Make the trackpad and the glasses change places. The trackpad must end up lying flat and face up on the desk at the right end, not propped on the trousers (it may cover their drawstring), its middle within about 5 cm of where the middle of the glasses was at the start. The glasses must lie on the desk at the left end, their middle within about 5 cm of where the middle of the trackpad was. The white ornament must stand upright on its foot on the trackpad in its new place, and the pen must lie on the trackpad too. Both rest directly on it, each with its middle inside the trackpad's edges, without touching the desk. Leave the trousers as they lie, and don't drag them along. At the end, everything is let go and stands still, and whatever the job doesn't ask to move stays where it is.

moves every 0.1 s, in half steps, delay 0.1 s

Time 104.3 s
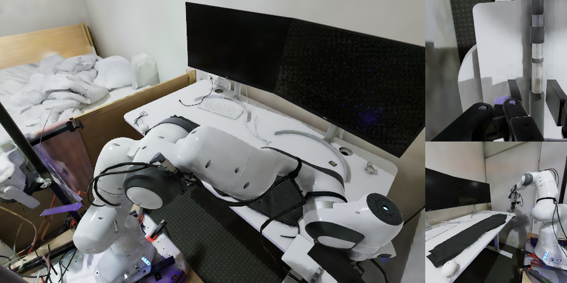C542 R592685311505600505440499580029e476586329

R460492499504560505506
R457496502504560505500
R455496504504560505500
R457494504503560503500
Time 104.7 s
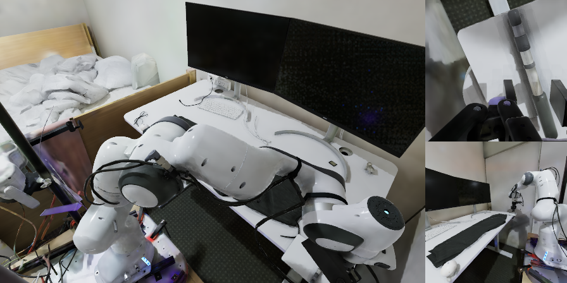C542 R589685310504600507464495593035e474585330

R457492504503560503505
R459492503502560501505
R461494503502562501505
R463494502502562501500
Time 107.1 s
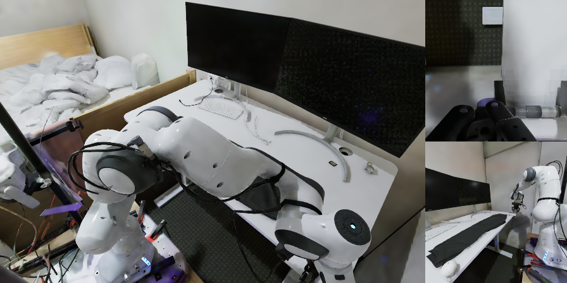C542 R578691308508599509568488572051e466579332

R485500504498506501500
R485498504
R488496503
R492494500
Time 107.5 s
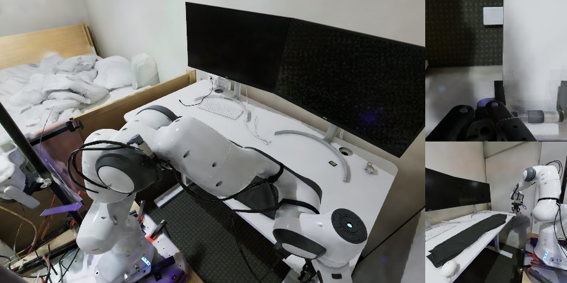C542 R576691309508599509570488571051e465579333

R495496497
R497498497
hold
R501502498
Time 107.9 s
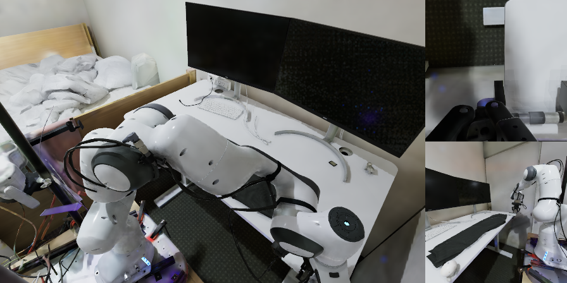C542 R575690309508599509570488570051e464578333

R503502497
R503502497
R503502497
R504502499
R504502499
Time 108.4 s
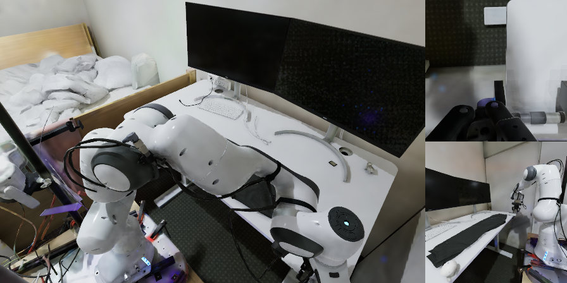C542 R575691309508599508570488571051e464578333

R504502499
R504502499
R504502501
R504502501
R504502501
R504502499
R504502499
R504512499
R502520499
R502524499
R502522499
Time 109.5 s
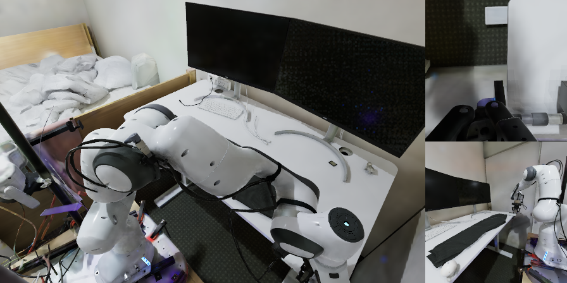C542 R576692309508599508570489570051e465579333

R501518502
R501514502
R499508502
R499508502
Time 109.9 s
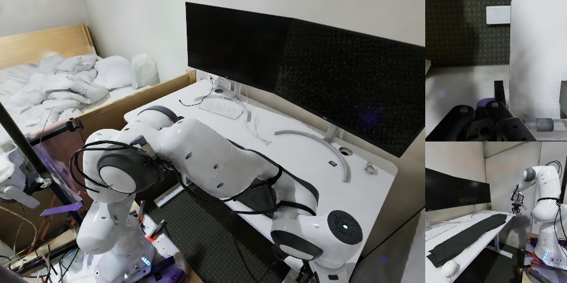C542 R576694308508599507570489570051e467579333

R505508511
R511508518
R520508526
R528508532
R533508534
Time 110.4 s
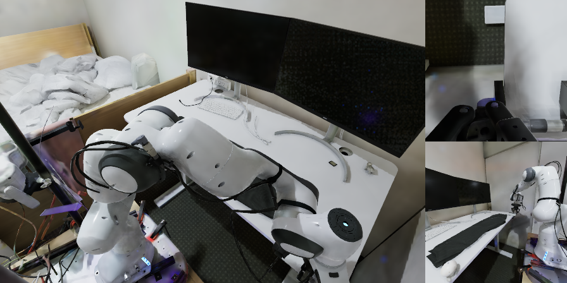C542 R578694311508599507570489571051e467580333

R533508536
R533508536
R533508534
R531508535
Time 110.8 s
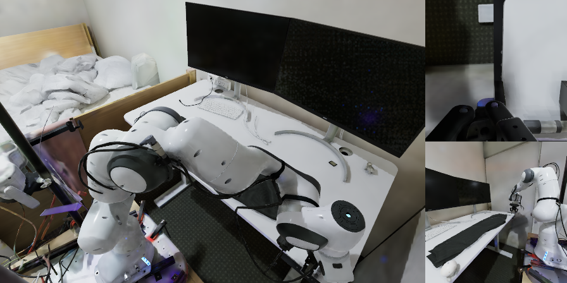C542 R583694316509599507570488571051e470582335

R531508535
R526508534
R523508531
R518508526
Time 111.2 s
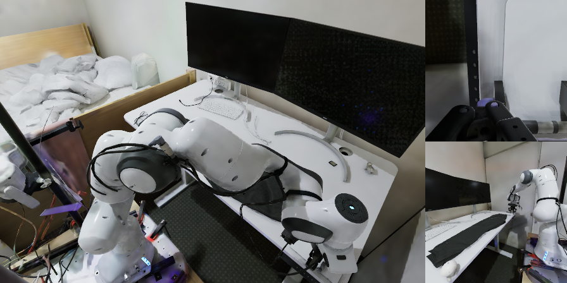C542 R587694320510599507570488571051e472583336

R509508518
R506508515
R506508515
R507508517
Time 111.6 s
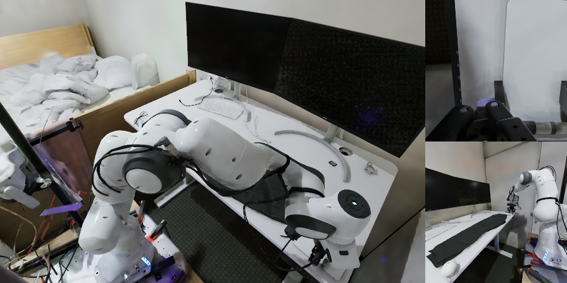C542 R590694322510599507570488570051e474584336

R509508518
R507508517
R502508514
R498508509
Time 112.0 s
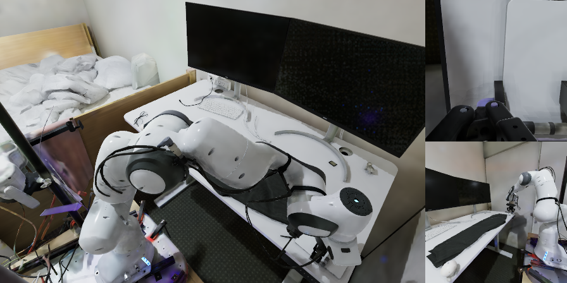C542 R591694324510599507570488570051e475585337

R496508507
R495508505
R493508506
R493508506
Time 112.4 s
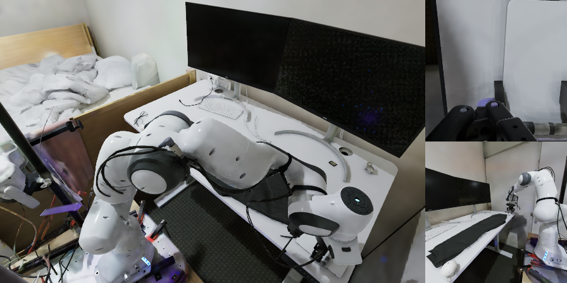C542 R592694324510599508570488570051e476585337

R495508505
R495508504
R495508504
R495508504
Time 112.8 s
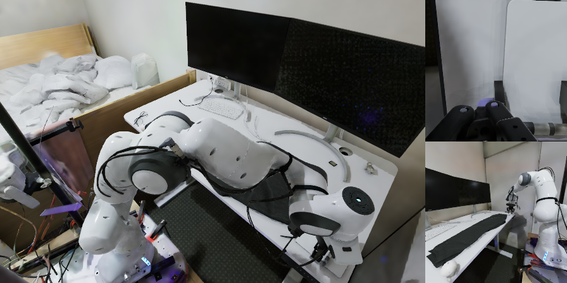C542 R592694324509599508570488570051e476586337

R495508504
R492482502
R489458499
R494434502501498502507
R498412501498494501507
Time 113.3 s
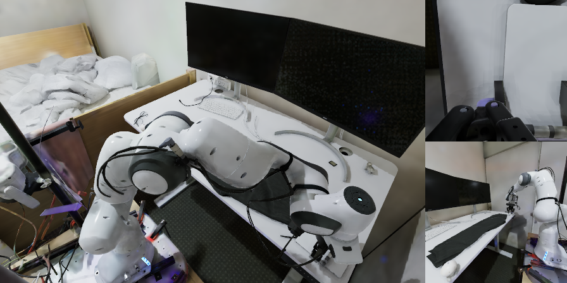C542 R591693325507599508570489571052e475585337

R502398506494490502515
R503394512493486504510
R504396515491484505518
R507400519489482505510
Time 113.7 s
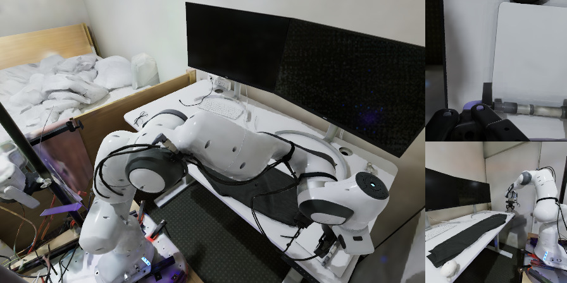C542 R592679327503600505565494576074e474585338

R509402516489482505519
R511404516489480505510
R511428509493486504509
R509454502496490501500
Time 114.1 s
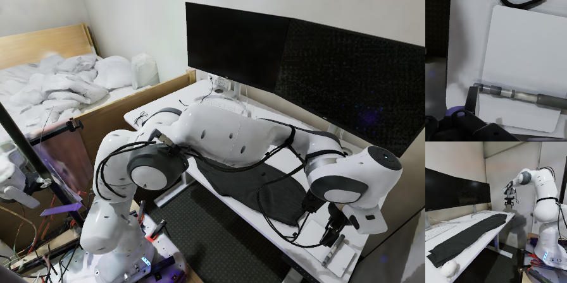C542 R593668330500600500559500580089e475585339

R509478495498494501500
R506490492
R506490492
R504488493
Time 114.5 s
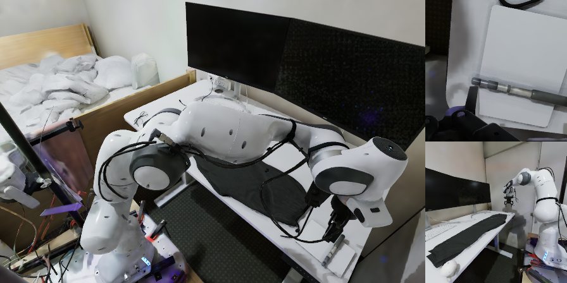C542 R594668330499600500559501581089e475585339

R502486493
R500488494
R498492494
R497496497
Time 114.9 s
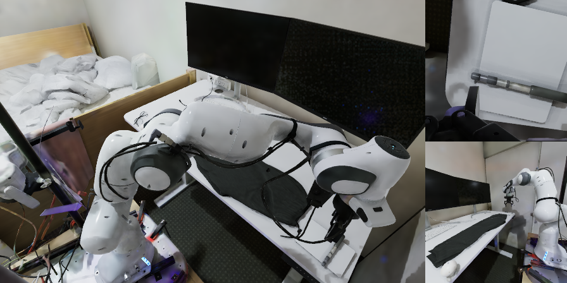C542 R594666329499600499558501582089e475585339

hold
hold
R497500503
hold
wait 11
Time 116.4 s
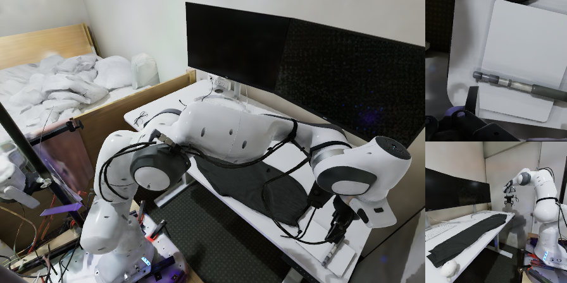C542 R594666329499600499557501582089e475585339

hold
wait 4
R503500512501498498500e499498502
R502500543501494498500e495498512
R497500592501488498500e492494525
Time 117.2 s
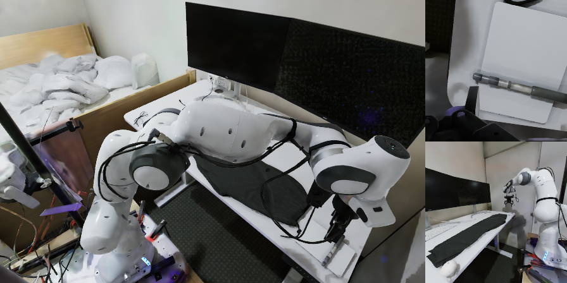C542 R593666331499600499557501582089e475585340

R490500650501480498500e487492541
R479500705501474498500e480490555
R459500753501468498500e471488566
R433500787499462498500e462486573
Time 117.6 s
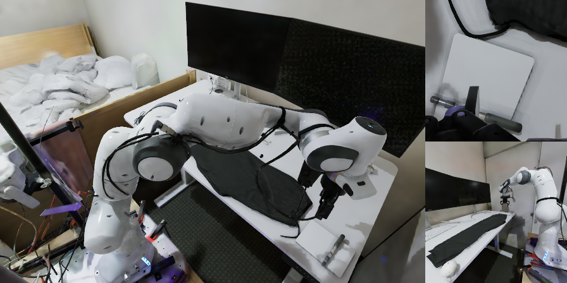C542 R590666358499600500545500589089e472584347

R445500704499472498500e469488552
R423500713499470498500e461488553
R392500730499464496500e451486555
R343502779499454496500e435482564
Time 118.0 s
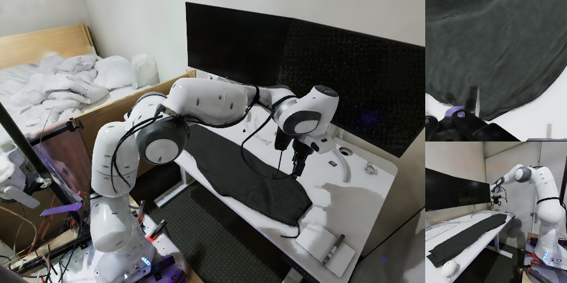C542 R575666403498600501524500597089e465582358

R373500714499466496500e447486548
R340500722499462496500e438484546
R305500717498458494500e431484542
R352500654498468494500e447486527
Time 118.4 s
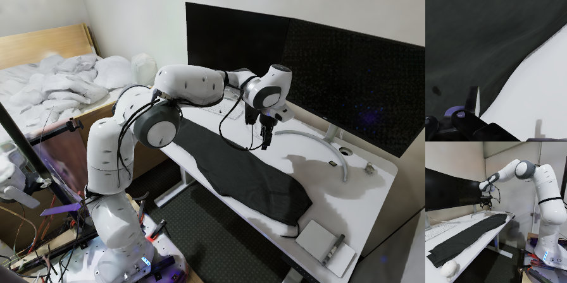C542 R551666437497600501504499600089e458580365

R305500671498462494500e435486529
R264498672498456494500e426484525
R321498623498466494500e442488516
R278498627498462494500e433486513
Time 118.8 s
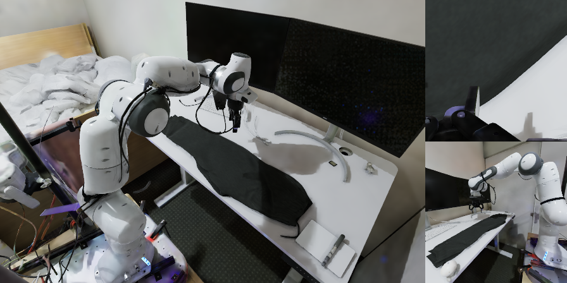C542 R516666465496600500482499598089e448578370

R248498614500458494500e429486507
R313500580500468494500e447488503
R277500573502464493500e439488496
R259498557502460493500e437486491
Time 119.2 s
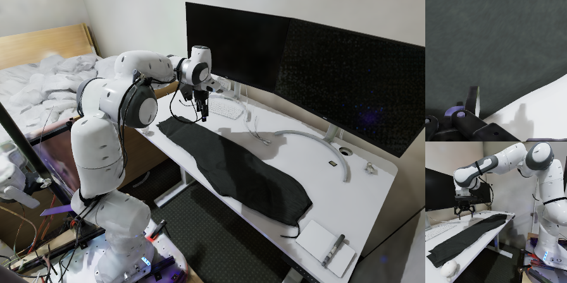C542 R479666481497600499462500593089e437576372

R226498546502456493500e432486486
R302498527502470493500e451490487
R310498512502470493500e456490483
R327498499504472493500e462490482
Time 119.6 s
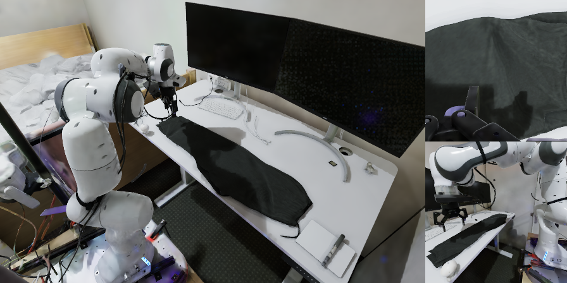C542 R439665487497600498444500583089e428575370

R325498491504470493500e461492480
R332498485504472493500e465492481
R367498483505478495500e472494483
R423498491505486495500e484496488
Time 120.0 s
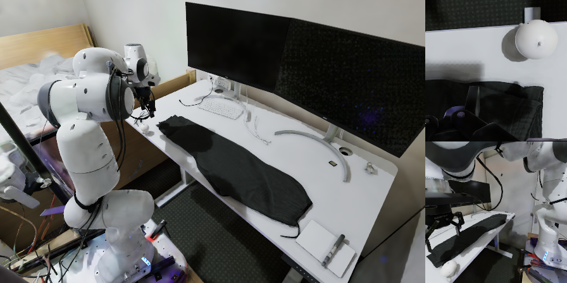C542 R410665484498600498431500572089e423574368

R473498499505494496500e494498493
R504498507
R515498510
R515500510
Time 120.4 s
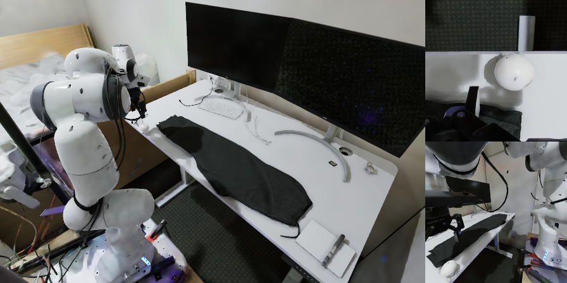C542 R405665482499600499429500570089e422573367

R515500510
R513498511
R513498509
R508498506
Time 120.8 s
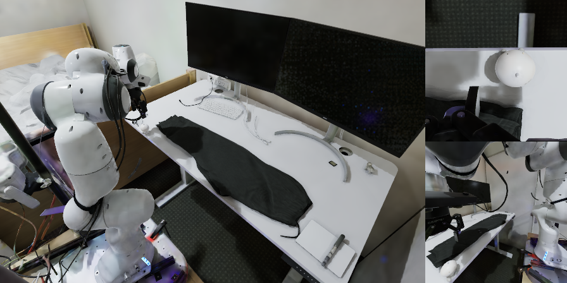C542 R407665483499600500429500570089e422573367

R503500503
hold
hold
hold
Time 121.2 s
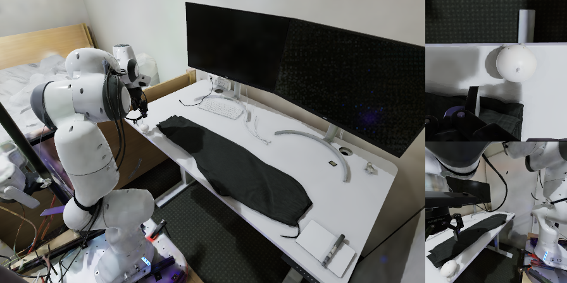C542 R407665484500600500429500571088e422573367

R502528501498500499491
R505554503498500499491
R505578505498500501490
R507594509
R505594509
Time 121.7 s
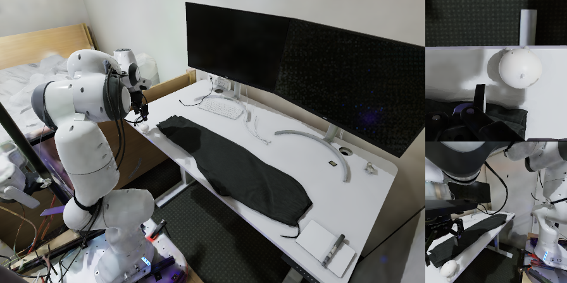C542 R408673483500600500429500571076e422574368

R503588510
R500574508
R500560508
R500538508
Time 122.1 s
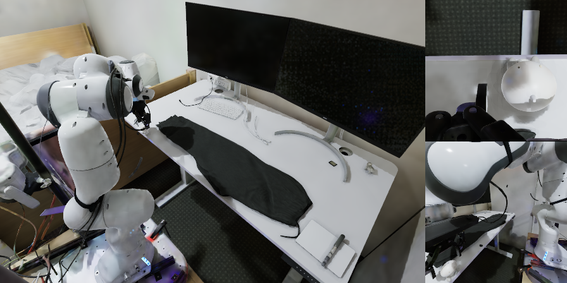C542 R408684483500600500429500571076e421575372

R500522508
R500510508
R502506508
R502506508500500500460
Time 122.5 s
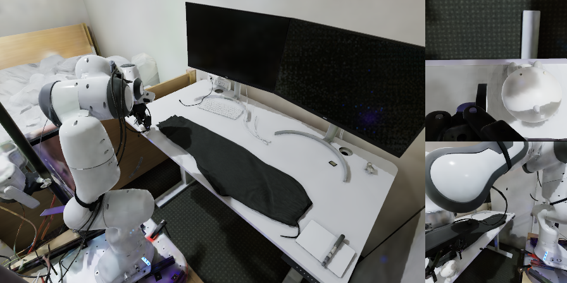C542 R408686483500600500429500571076e421576373

R500506508500500500460
R500504506500500500460
R499502504500500500460
R499500504500500500460
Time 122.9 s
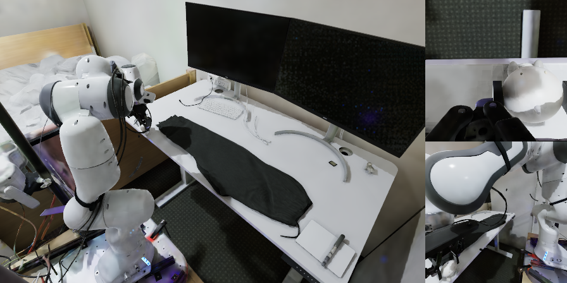C542 R408687484500600500430500571049e421576373

R499500502500500500460
R499498502500500500460
R498498501500500500460
hold
